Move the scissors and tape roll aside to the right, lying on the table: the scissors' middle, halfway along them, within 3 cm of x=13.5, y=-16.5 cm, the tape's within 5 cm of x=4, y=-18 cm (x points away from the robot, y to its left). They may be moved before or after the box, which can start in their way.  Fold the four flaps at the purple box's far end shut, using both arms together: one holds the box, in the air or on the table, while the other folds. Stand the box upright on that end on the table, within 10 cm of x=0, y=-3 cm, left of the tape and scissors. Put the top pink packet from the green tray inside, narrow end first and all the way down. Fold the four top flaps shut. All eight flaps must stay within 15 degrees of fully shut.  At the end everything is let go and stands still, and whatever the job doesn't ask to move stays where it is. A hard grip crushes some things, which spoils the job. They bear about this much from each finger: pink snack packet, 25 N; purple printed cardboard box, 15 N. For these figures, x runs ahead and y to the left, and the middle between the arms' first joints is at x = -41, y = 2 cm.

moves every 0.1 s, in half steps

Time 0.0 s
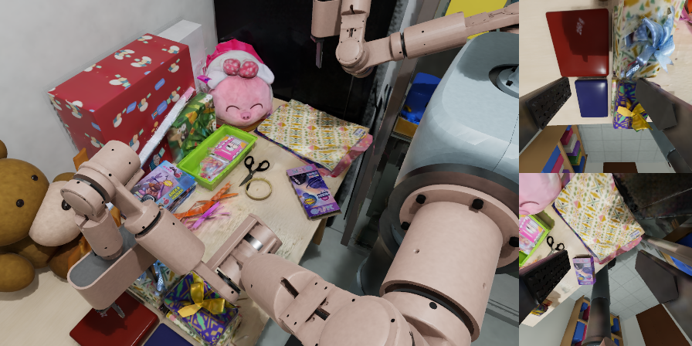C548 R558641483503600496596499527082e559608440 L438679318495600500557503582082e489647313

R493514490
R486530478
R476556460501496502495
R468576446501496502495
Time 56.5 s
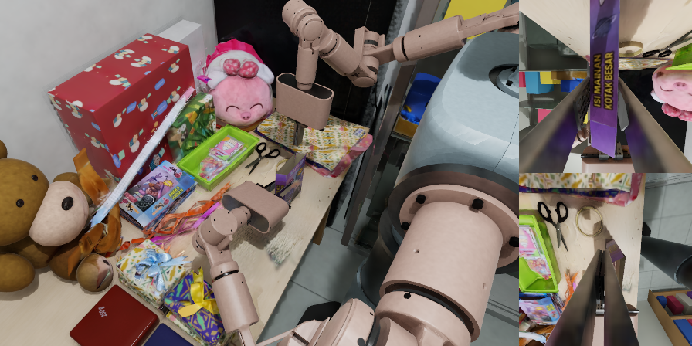C548 R530670426500600500580500440000e576632455 L521692406556533576420500560027e506672281

hold
R517512508
R532526514
R532536504
R525536492
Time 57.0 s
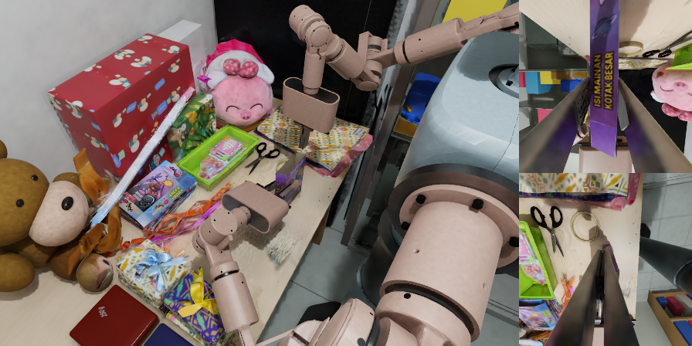C548 R534674427500600500580500440000e579636457 L521692406556533576420500560027e506672281

R505530476
R490524461
R477518458
R474516461
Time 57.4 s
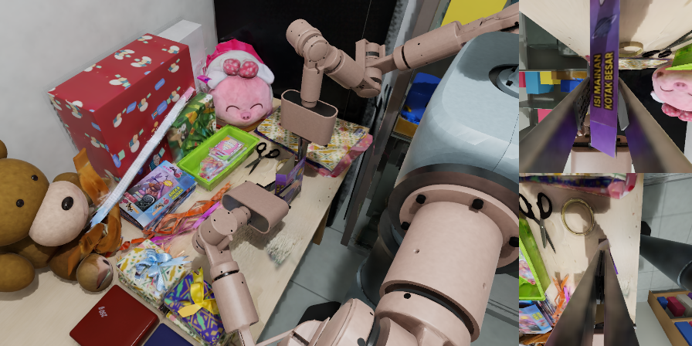C548 R532680420500600500580500440000e579639452 L521692406556533576420500560027e506672281

R474514465
R476514469
R486508482
R497502493e496504486
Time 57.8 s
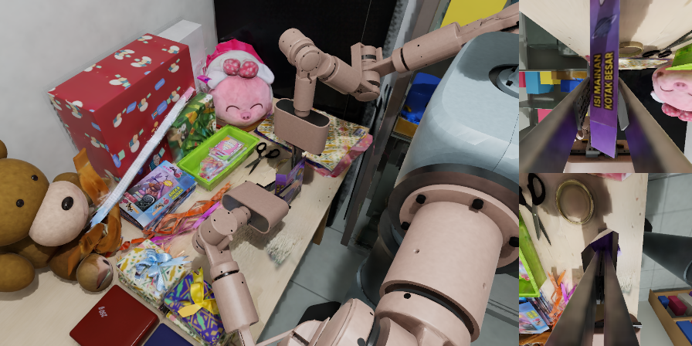C548 R529682416500600500580500439000e576638447 L521692406556533576420500560027e506672281

R494484492
R488470483
R471452463
R460444448
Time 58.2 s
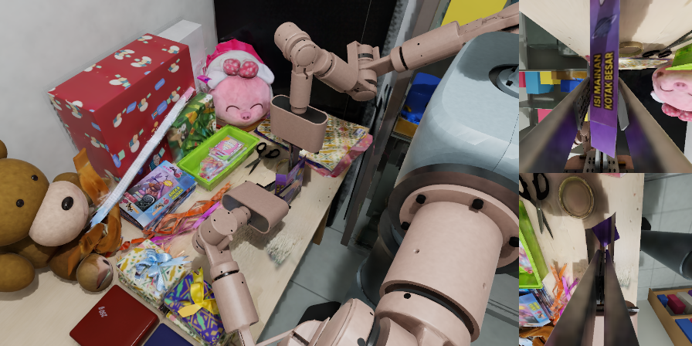C548 R525676411500600500580500440000e572634442 L521692406556533576420500560027e506672281

R449460428
R445482419
R455508426
R466524436
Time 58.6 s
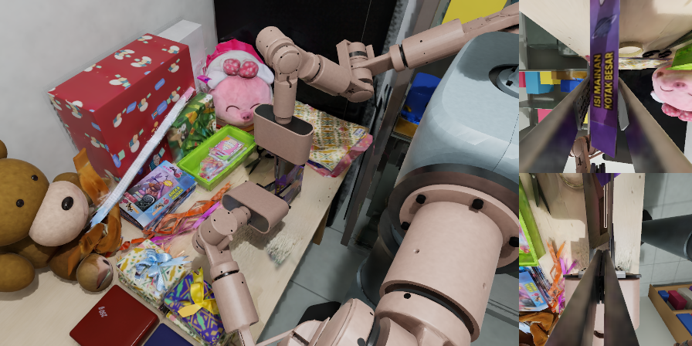C548 R515673397500600500580500440000e565626431 L521692406556533576420500560027e506672281

R489526479
R507524517
R517522534
R519520540
